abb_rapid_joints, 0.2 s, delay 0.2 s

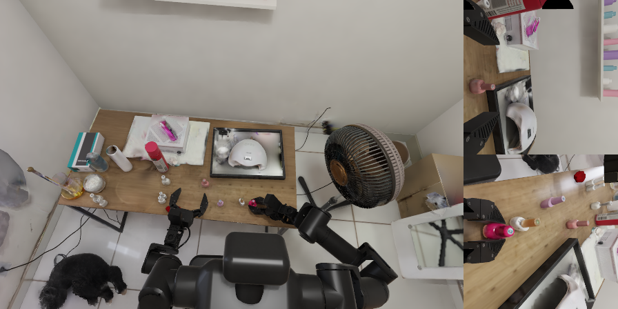R joints -5 -51 33 -134 -33 51 14, 355 -53 30, 32 62 -71, 89 -46 0, 27. L joints 46 14 9 -144 14 16 -3, 380 229 149, 96 -15 -25, -16 -99 -1, 108. Camera 32 58 1183, 46 1 -89, 5 -100 2
T_ROB_R: MoveAbsJ [-4.5,-50.6,33.2,-133.6,-33.1,50.6,14.5], vmax, fine, tool0;
T_ROB_R: g_MoveTo 26.6;
T_ROB_L: MoveAbsJ [46.4,14.2,8.9,-143.8,13.5,15.8,-3.3], vmax, fine, tool0;
T_ROB_L: g_MoveTo 107.8;

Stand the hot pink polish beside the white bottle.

T_ROB_R: MoveAbsJ [-5.0,-49.5,34.2,-134.0,-32.9,51.5,13.9], vmax, fine, tool0;
T_ROB_R: g_MoveTo 15.5;
